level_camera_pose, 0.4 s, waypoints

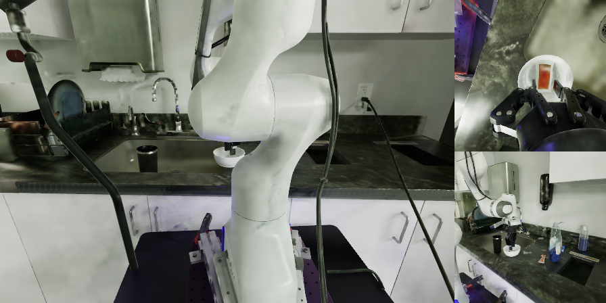R 10 301 795, 0 100 1, -42 -1 91, 43. Camera 359, 0 36 93, 100 0 0
R503575449500600501458499591043

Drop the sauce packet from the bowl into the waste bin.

R503585449501600500458500591043
